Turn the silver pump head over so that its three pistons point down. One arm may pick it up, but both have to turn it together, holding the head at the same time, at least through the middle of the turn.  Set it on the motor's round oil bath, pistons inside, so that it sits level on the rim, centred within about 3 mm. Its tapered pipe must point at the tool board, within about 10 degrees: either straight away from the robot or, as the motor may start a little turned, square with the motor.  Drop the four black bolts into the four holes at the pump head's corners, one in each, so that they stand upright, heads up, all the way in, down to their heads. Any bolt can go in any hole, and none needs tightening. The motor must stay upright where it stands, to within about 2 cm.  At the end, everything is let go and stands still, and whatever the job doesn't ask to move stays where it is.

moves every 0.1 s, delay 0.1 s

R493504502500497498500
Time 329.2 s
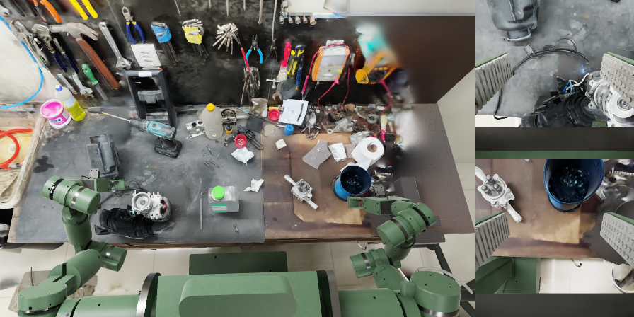C568 R605771321496594534600503506088e614759271 L389770332499595530600499506086e386754275

R487509504500494495500
R475519507501490491500e517502484
R463527510502486488500e521501482
R462534511506485492500
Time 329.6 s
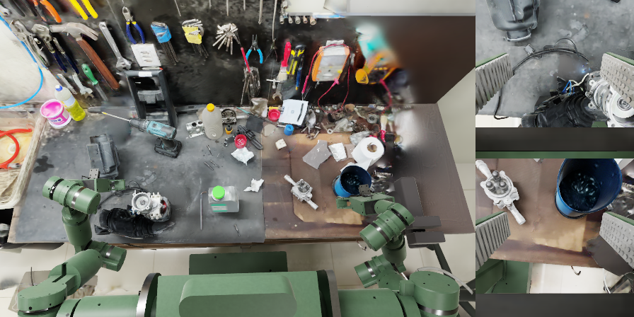C568 R596777324500593536598493517087e618760266 L389770332499595530600499506086e386754275

R462536514511485497500
R468536515505482504500
R473535516497479509500e542487486
R480530518493480511500e542481505
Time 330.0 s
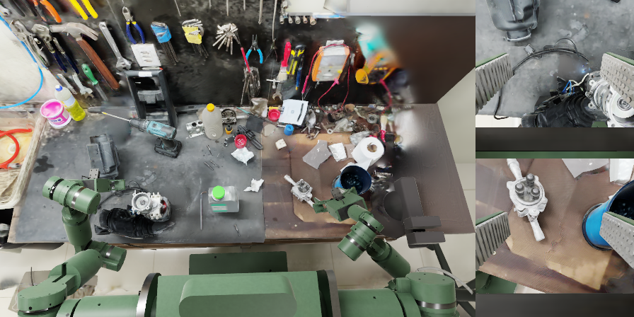C568 R579791331488589543590492542087e630759254 L389770332499595530600499506086e386754275

R485527518491481511500
R486522518492483510500
R488519516493485509500e575418548
R500513512495491505500e558419543
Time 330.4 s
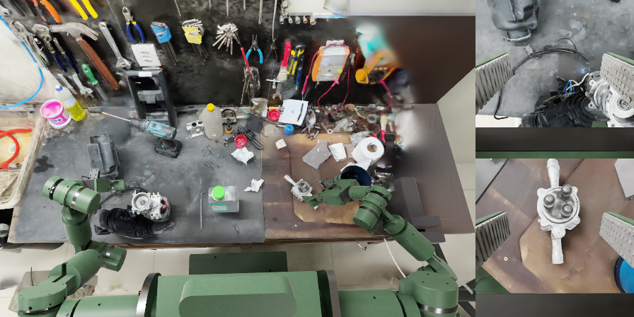C568 R567802337461589524573514567087e648746262 L389770332499595530600499506086e386754275

R509508510497496501500
R502503504
R504501503
hold
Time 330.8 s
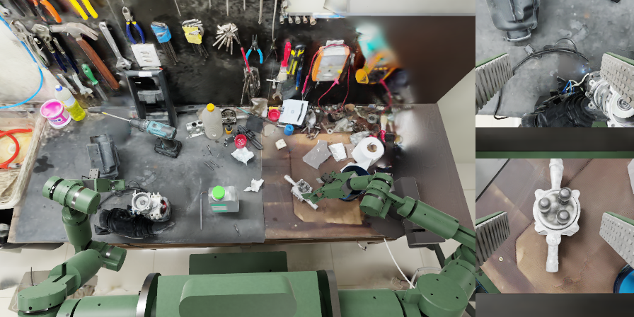C568 R568805340457589518568519571087e662724275 L389770332499595530600499506086e386754275

hold
hold
R498507502
R495514504500501500500
R491523505
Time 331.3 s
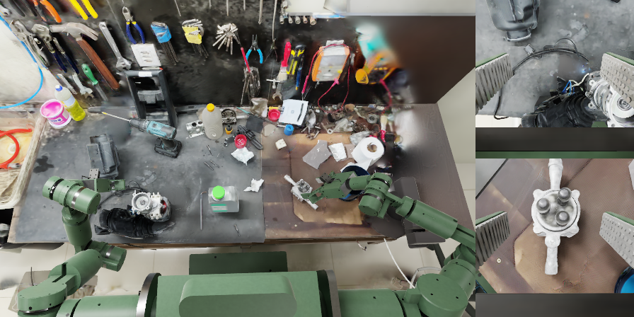C568 R568806340457589518568519571087e662724275 L389770332499595530600499506086e386754275

R487529506e490503512
R488526505500501500493e491499514
R491521505500500500493
R493514503500500500490
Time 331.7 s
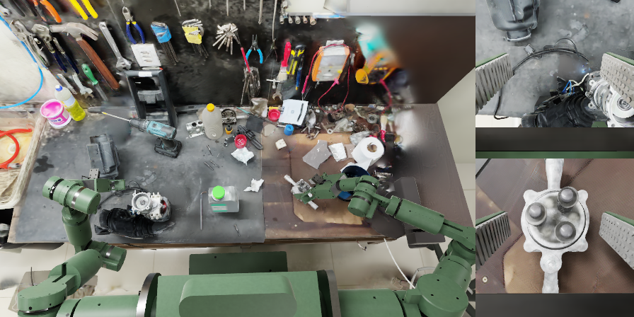C568 R563818343457589518569519570083e658726280 L389770332499595530600499506086e386754275

R496508502
R499504500500500500491e500493507
R500501500500500500492e502491506
R501499501500500500495
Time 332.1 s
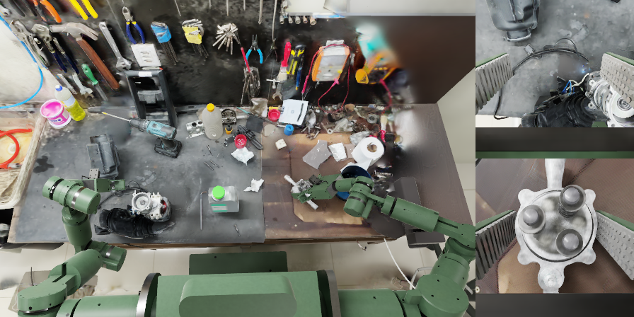C568 R561821343458589519569518570070e656726282 L389770332499595530600499506086e386754275

hold
hold
hold
R500500500500500500495
R500500500500500500495
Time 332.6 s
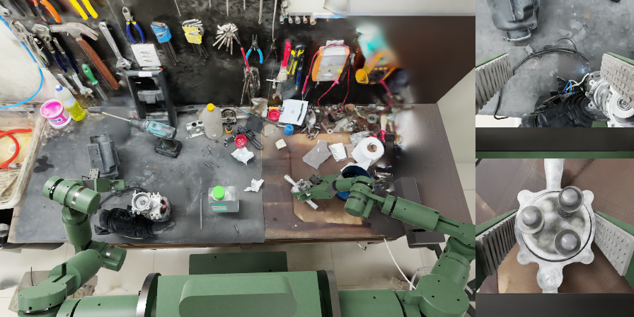C568 R561821343457589518569519570066e656725282 L389770332499595530600499506086e386754275

R500500500500500500489
R500500499500500500493e501495504
R500500500500500500493e501495504
R500500500500500499494
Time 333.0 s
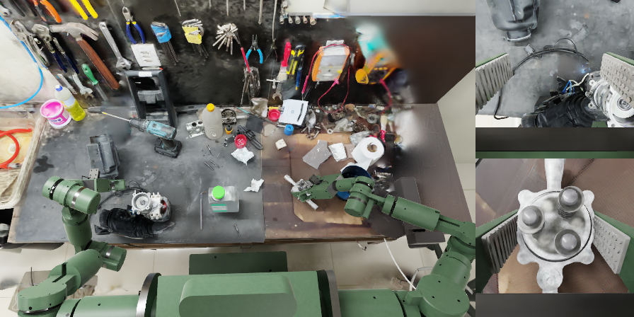C568 R561821343457589519569519570062e656724283 L389770332499595530600499506086e386754275

R500500500500500500504
R500500500500500500490
hold
hold
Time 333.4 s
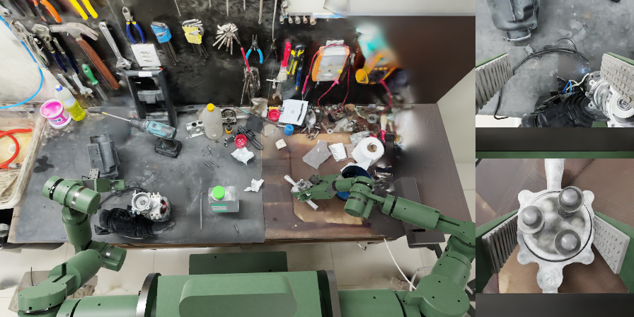C568 R561821343458589518569518570061e656724283 L389770332499595530600499506086e386754275

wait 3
R500494500
R500487500
R497472501501501501490
R495460501501501502490
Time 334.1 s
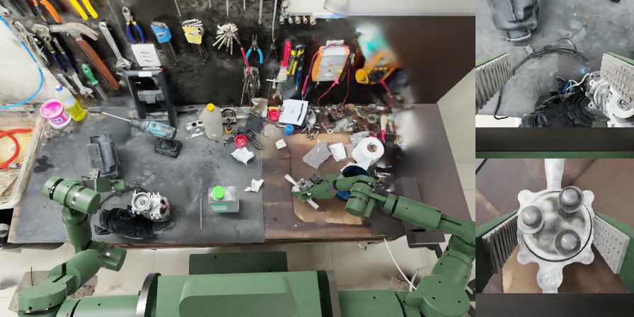C568 R561817343458589519569518570061e657722283 L389770332499595530600499506086e386754275

R482454502504506508490 L505497501500502496500
R469452503507511514490 L510493501500503492500
R462455500508512516490 L520486502500506484495
R458455500509513517490 L528480503500508478495
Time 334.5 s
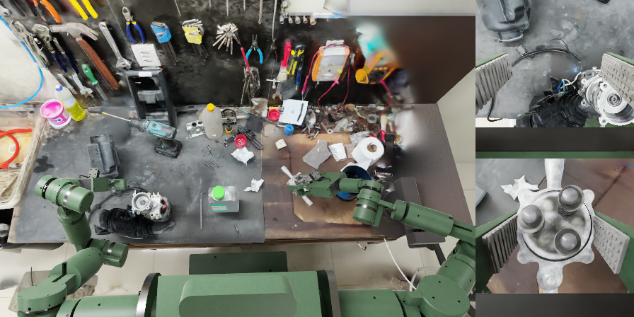C568 R554800344450582527573523564061e661721279 L391769332506595530600493503086e387754276

R456455499508513517490 L532476504500509475492
R456455499507512516490 L533475505500510473500
R456454500506512515490 L533474504500510473495e508487513
R457454500505511514490e460544495 L533474503500510473500e502490509
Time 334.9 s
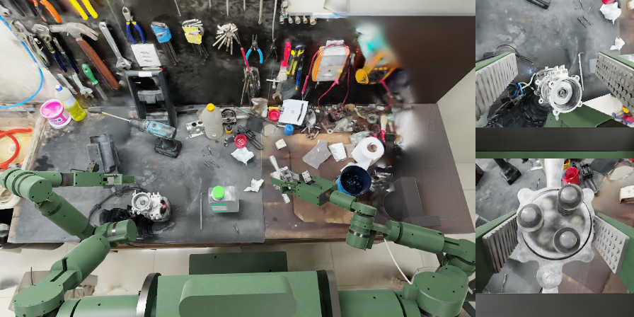C568 R536780345440564548578535552061e657733272 L404760334543586527590458489078e395748284

R457452500504510512490e450540505 L531474502500510474494
R457452500503510510490 L531474502500510474500
R456450501502508509490 L531473502500510473494
R456450501500507508490 L530473501499511473500e498501499
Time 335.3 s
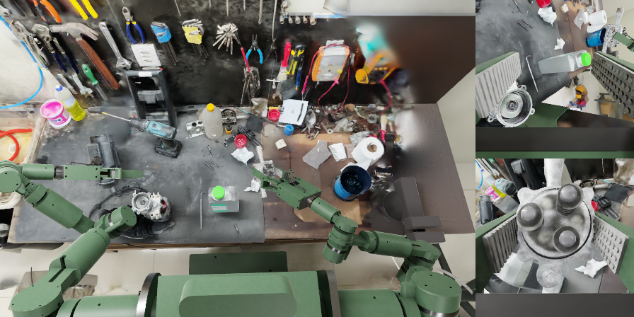C568 R517758345440550563579547539061e634749275 L420748335580557517559423475072e398744288

R457449503499506507490 L529473500499511474495e495504496
R457448503499505506490 L527475498498511474500
R458448504498504505490e429485530 L527474499498511474494
R457449504497503505490e431478526 L526473499498511474500
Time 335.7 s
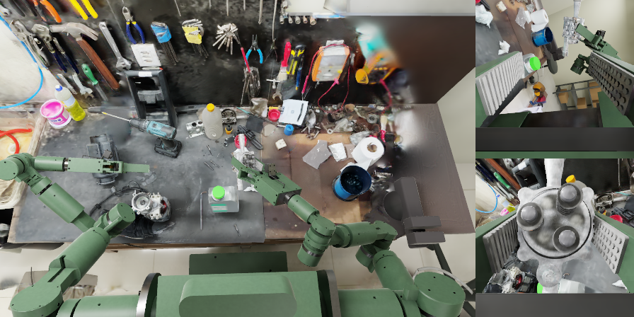C568 R500738346442546567578554530061e605747289 L433736335598520501520407469067e399743288

R458449504496501505490 L525474499498510474494e507500500
R459449505495500505490 L525474499498510474500e507500500
R460449506494501504490 L524476498498511474495
R459449505494500503490e444457509 L523475499498511473500
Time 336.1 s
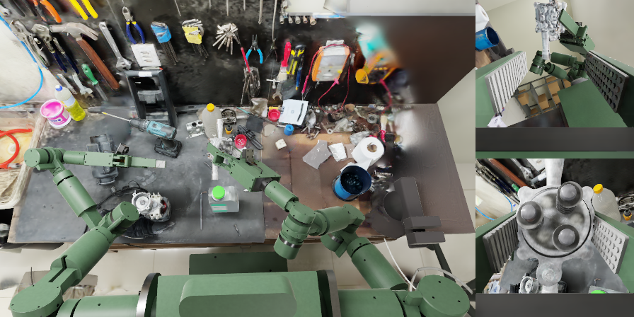C568 R483717348441548565576561523061e579734298 L444724335597481486477407470061e402742289

R463454504495499503490e452461503 L522474499497511474495
R467461503495500503490 L522474498497511474500
R479472502497500502490 L522475495498509478500
R487482501498500501490 L521477493498508482500
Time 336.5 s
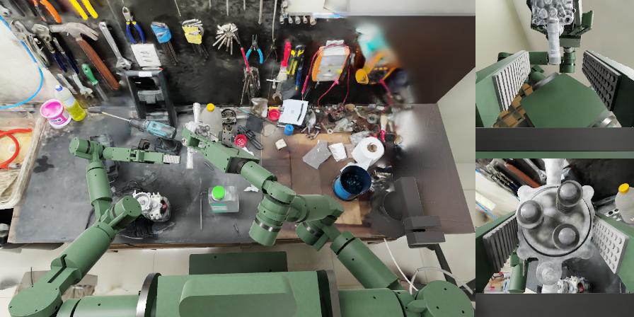C568 R470702350440551562574565518061e562719300 L452715335581448473443421478056e405738292

R494492501 L514484494499505488500
R498497500 L508490496500503494500
L504496498
hold
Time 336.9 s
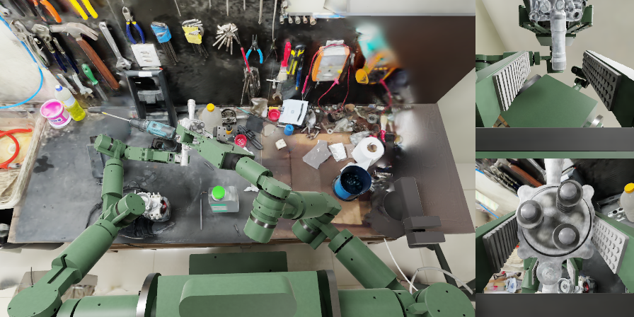C568 R466697350440552561573566516061e559714300 L459708333568434468427433484056e409735295

hold
hold
L502496498500500500495
L504493497500500500495
L508489495500500499489
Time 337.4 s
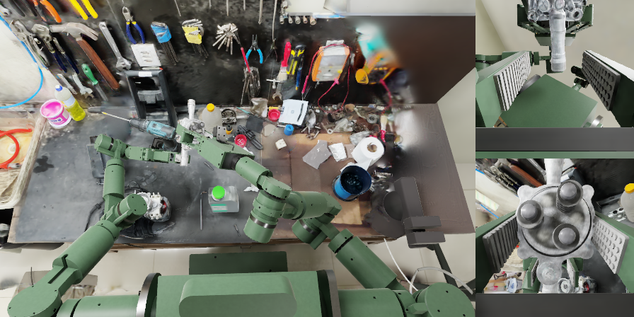C568 R466697350440552561573566516061e559714300 L459706332568434468427433484053e411735294

L511486493500500498493
L512487493500500499486
L511489494500500500491
L508492496500500500490
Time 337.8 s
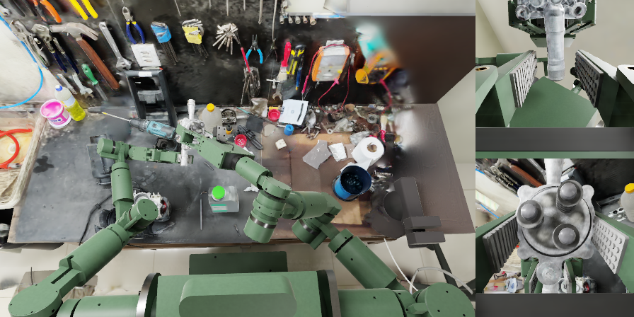C568 R466697350440552561573566516061e559714300 L463701330567433467426434483041e420736291

L505495497
L502498498500500500488
L501500500500500500489
L500500500500500500494
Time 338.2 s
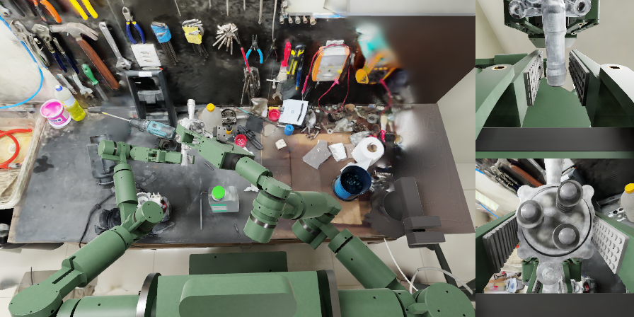C568 R466697350440552561573566516061e559714300 L466699329567433467426435483023e424736289

hold
hold
hold
L500500500500501500492
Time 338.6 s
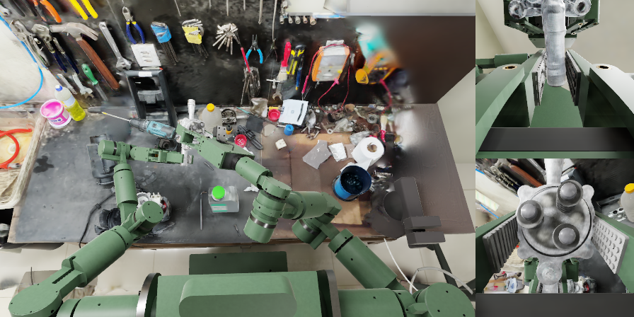C568 R466697350440552561573566516061e559714300 L466699329567433467426435483019e424736289

L500500500500501500492
L500500500500500500493
L500500500500500500493
L500500500500500500494
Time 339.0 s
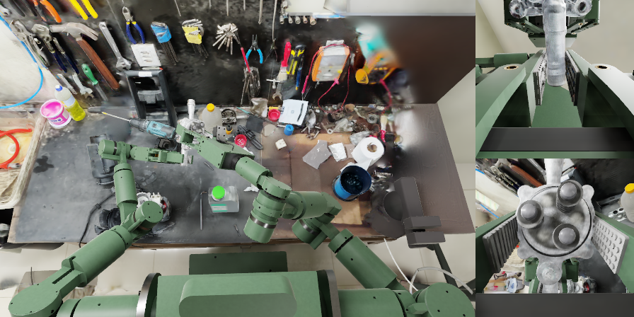C568 R466697350440552561573566517061e559714300 L466699329567433467426434484018e424736289

L500500500500500500482
hold
hold
hold
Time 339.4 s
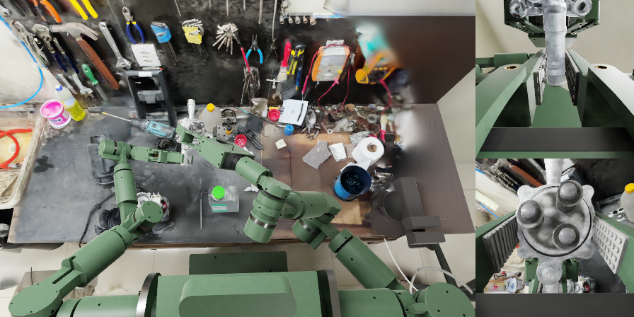C568 R466697350440552561573566517061e559715300 L466699329567433467426434484018e424736289

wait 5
R501501499500499504490 L501501500500499503490
R501502499500498507490 L502501499500498506490
R503504498499498512490 L503502498499498512490
R504505497499497516490 L504503498499497516490
R506508497498496520490 L506504497499496521490
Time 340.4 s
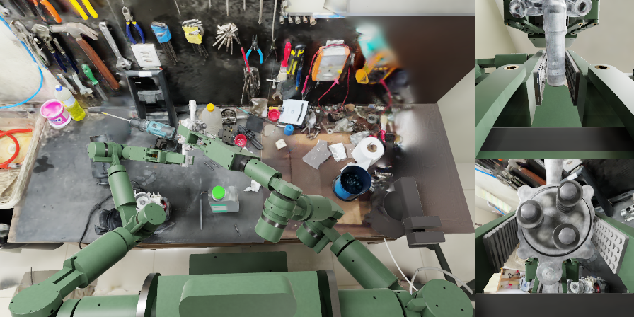C568 R467698350431543558563576518061e564725297 L466700328576443470436425482018e426737288

R507509497498495524490 L507505496499495524490
R508511497498496525490 L508505496499495525490
R508511496498496525490 L508505496498496525490e497501501
R507511496498496524490 L507505496499496525490e493501504
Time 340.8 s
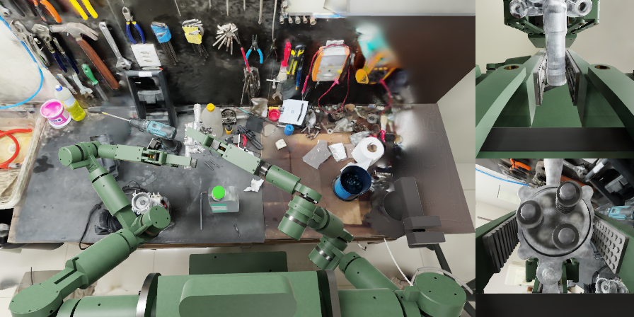C568 R469700349416517552530593519061e577748283 L469701327593472477468407481018e429736287

R508513496498496524490 L507506496499497525490
R508512497499497525490 L508506496499497525490
R508513497498497524490 L508506497499496525490
R507512497499497524490 L508505497499496525490e491489515
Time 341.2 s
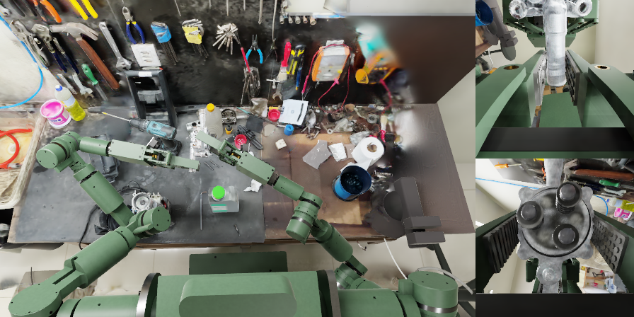C568 R472703347413484547492598517061e590761263 L473704326598509483506402483018e427733291

R507512497499497524490 L508505497499497525490e487488517
R506514496499497524490 L507507497499497526490
R505512496500497524490 L507506497500497526490
R505513496500497523490 L507506497500497525490
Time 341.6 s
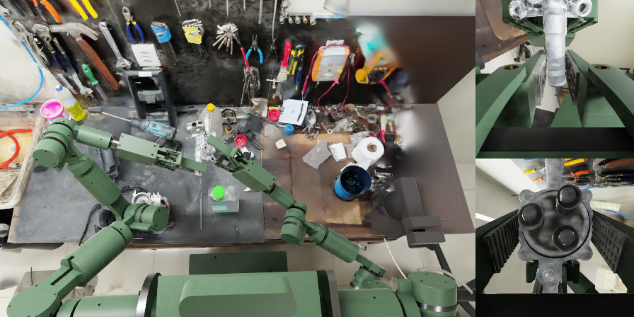C568 R476705346424453545454588514061e602762263 L476707324588545486543411486018e424726297

R505512496500497523490 L508506497500498525490e489475519
R503510497500498520490 L507505498500498522490e484477518
R501509497500498517490 L504506499501498519490
R501506498500499512490 L504503499500499513490
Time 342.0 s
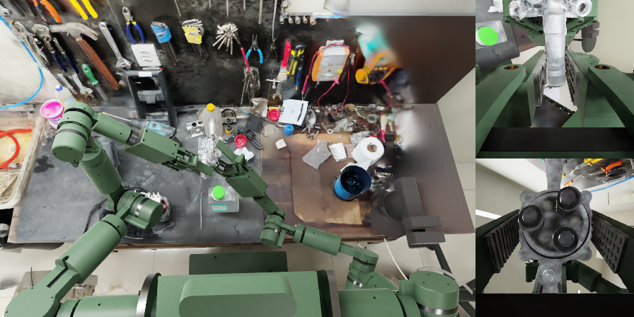C568 R478708345440432543429570511061e597760270 L479710323570570487569429489018e421716304

R500504499500499508490 L503501499500500509490
R499503499500500504490 L501500500501500504490e491493506
R498502499 Le489499504
R498501500
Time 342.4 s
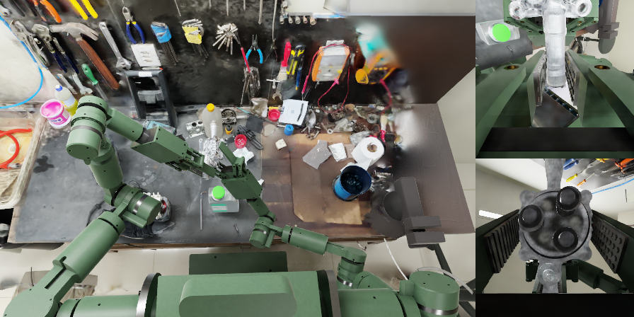C568 R479709344450425543420559510061e588758270 L480711323559580488579440490018e421710306

R498501500
hold
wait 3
R499501500500500499526
R499501500500500499526
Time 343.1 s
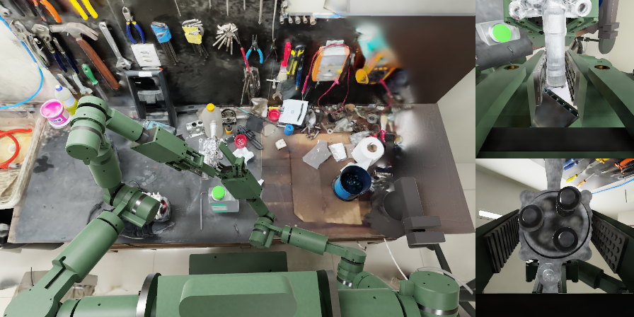C568 R479710344450425543420559510062e588758270 L480711323559580488579440490018e420710307

R499501499500500499522
R500500500500500500506
hold
hold
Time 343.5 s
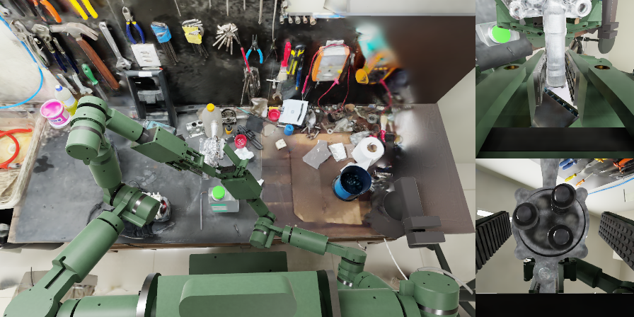C568 R479710344449425543420559510085e589758270 L480711323560579488579439489018e420710307

hold
R504506496500500497500
R508512492500500495500
R515520488500501491500 L498498501499500501490
R520525485500500487500 L496497502499499502490e491493505
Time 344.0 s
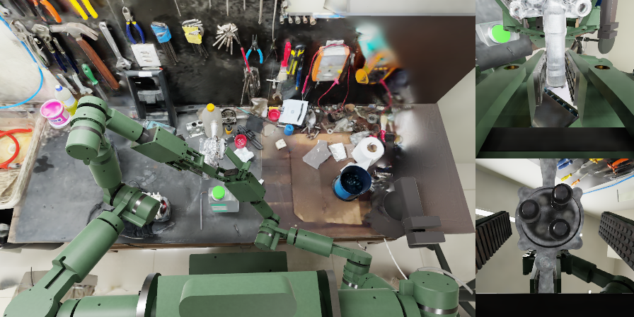C568 R481714342445428543424564510085e596760268 L480711323559579488579439490018e420710307

R530526488498500482500 L487502501500499505490e487495506
R537525491497501478500 L477507499500499507490
R543523492497502477500 L470523492499498509490
R544523494497502476500 L466538486499497511490
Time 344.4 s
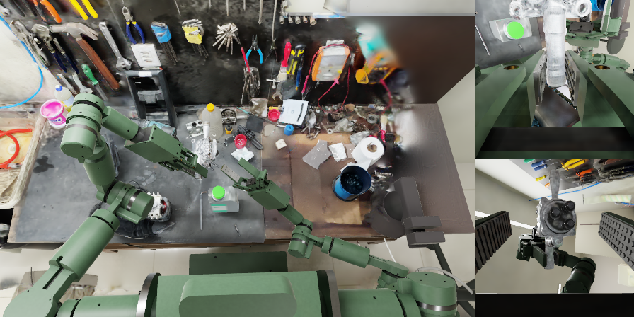C568 R494725337427448544446584508085e622760259 L472713322553584488584446492018e415709308

R544522494497501477500 L465543484499498512490e474527496
R544521493497501478500 L464543484499499511490e465526497
R544521493497502479500 L462543485499499513490
R544521494497502479500 L465542485499498515490
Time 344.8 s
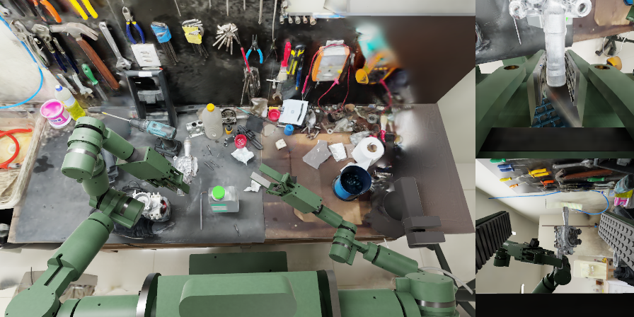C568 R512735335415478547478597506085e648750248 L457731315538592488592462495018e406719306

R543522494498502478500 L467539485499497516490e472514496
R543521494498503479500 L467538485499496517490e467509498
R539519495498502481500 L468534488499496517490
R534517495498502483500 L473529489499497515490
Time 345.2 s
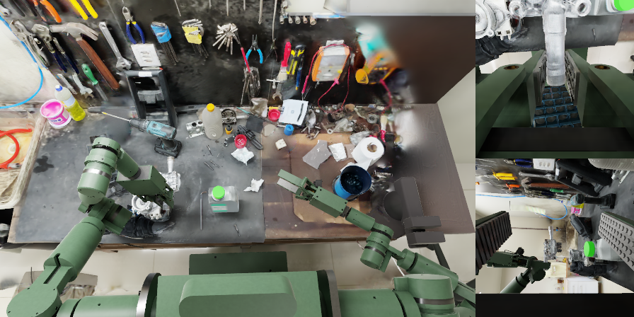C568 R529744334414504550507600504085e662738240 L445746309518598487598482500018e397725304

R523511497499501488500 L482520492499498510490e478497501
R514506498499501494500 L489512495500498506490e474490505
R506503500 L492505500501498504490
L498501500
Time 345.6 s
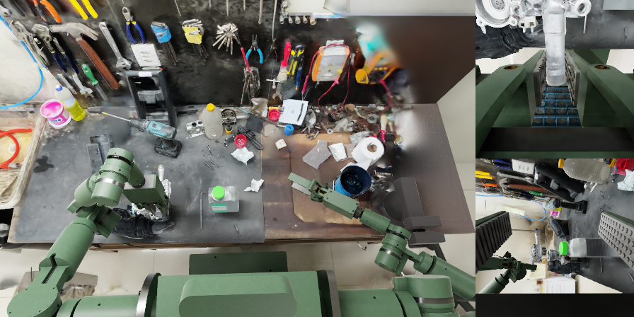C568 R539750332417521552525597502085e669729237 L437755305502599486600498504018e389725303

hold
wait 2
L495500499
L490500498499500500490
L480500495497500501490e472492500
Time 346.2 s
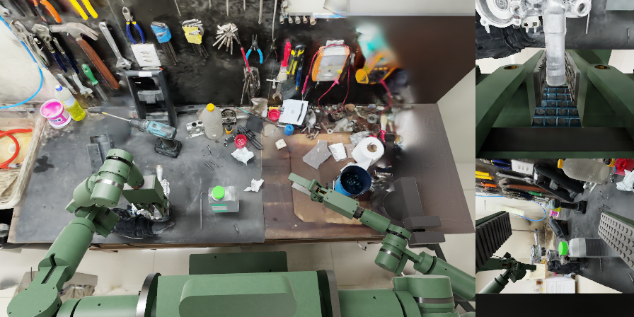C568 R539750332417521552525597501085e669729236 L435755305502599486600499504018e387725303

L472500493497500501490e462489498
L466500494498499502490
L466500493497499501490
L474506495
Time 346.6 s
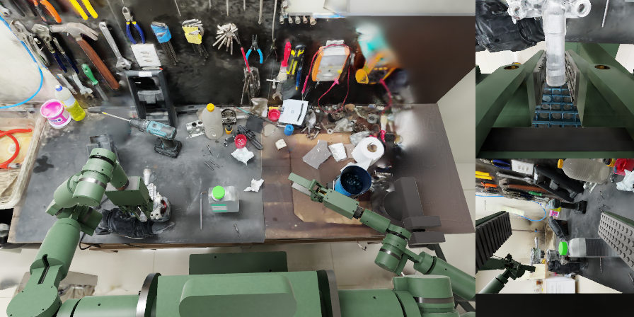C568 R539750332417521552525597501085e669729236 L425755302500598483600500504018e376722302

L481513496499500501490e472500489
L490517497e478500491
L495518500
L499517499
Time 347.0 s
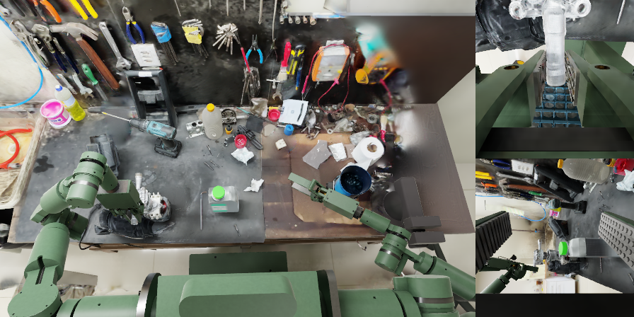C568 R539750332417521552525597501085e669729236 L417760300500598481600501505018e366724297

L500515499
L500510499
L500506499
L500503500
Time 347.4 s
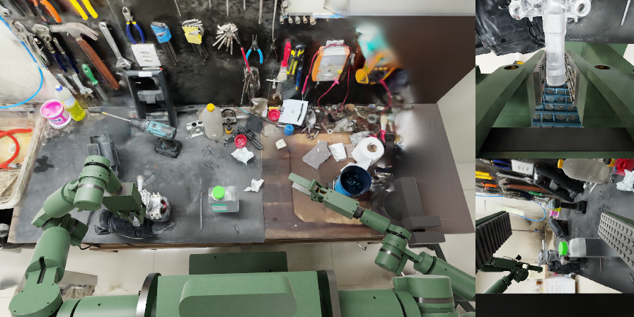C568 R539750332417521552525597501085e669729236 L417765300500598481600501505018e365727294

hold
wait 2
L500501500
L500502500
L500502500
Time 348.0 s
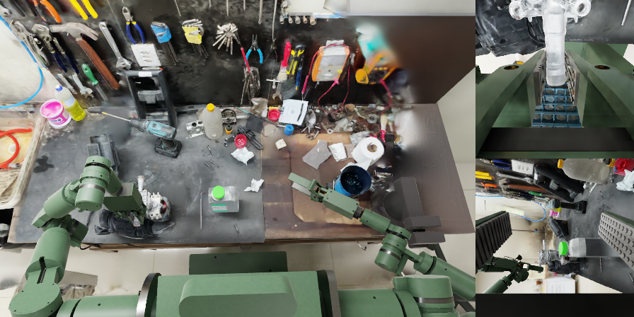C568 R539750332417521552525597501085e669729236 L417766300500598481600501505018e365728294

L500502500
L500502500
L500502500
L500502500
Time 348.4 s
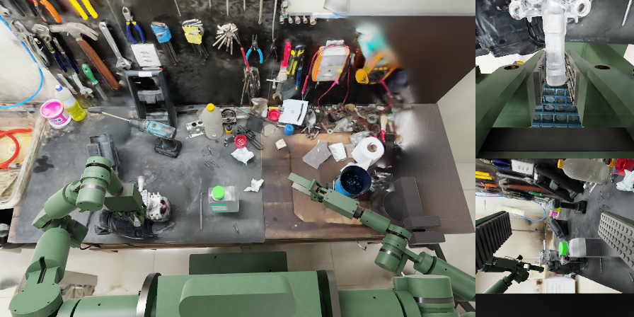C568 R539750332417521552525597501085e669729236 L417767300500598481600501505018e365728294

L500500500
L500500500
L500500500
hold
L500499500500500500524
L500499500500500500524
L500500500500500500522
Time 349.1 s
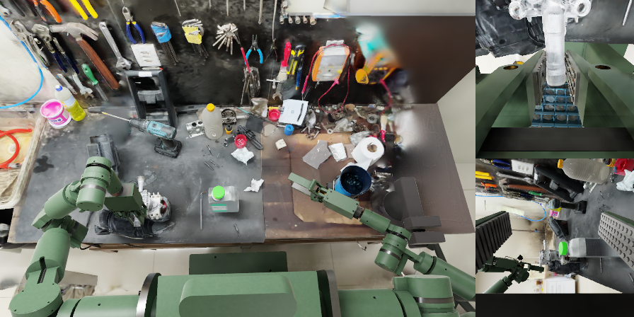C568 R539750332417521552525597501085e669729236 L417767300500598480600501504026e365729293

L500500499500500500507
hold
hold
hold
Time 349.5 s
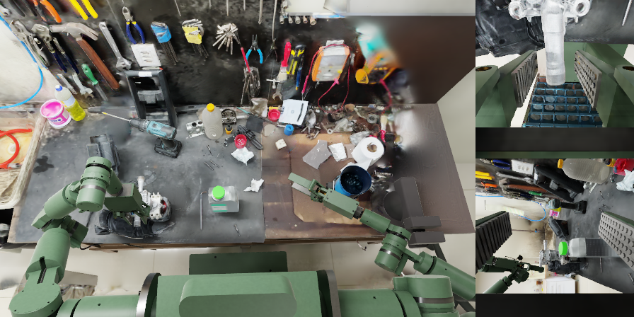C568 R539750332417521552525597501085e669729236 L417767300500598481600501505040e365728294

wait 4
L500494502
L500487503
L508476505499499499500
L516468506498498499500
L538485502495495498494
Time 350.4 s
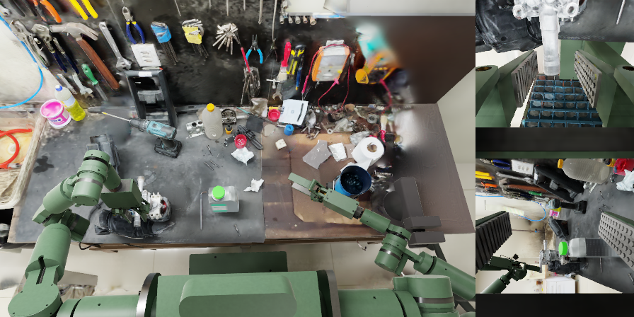C568 R539750332417521552525597501085e669729236 L419760301500598479600501506040e368725297

L556504497492493497494
L558517490493494499492
L555525487495496501500
L552529485496497502500
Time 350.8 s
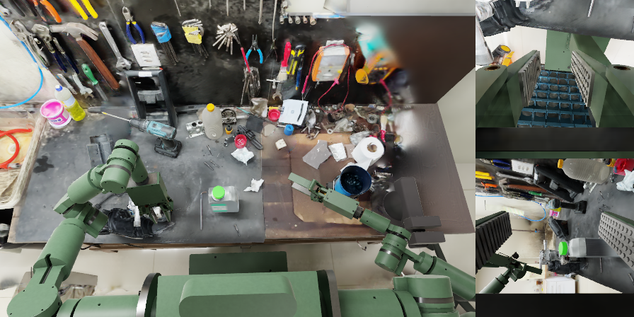C568 R539750332417521552525597501085e669729236 L441762300505595470599499515033e383725302

L551531483497497502500
L550533483497497502495
L549534483497497503495e549524482
L549535485499497503494e552525477
